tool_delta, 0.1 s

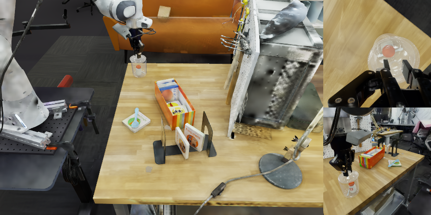R -137 589 1102, -1 100 1, -55 -1 84, 26. Camera 724, 0 67 74, 100 0 0

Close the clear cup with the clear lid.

R494501513501500499474
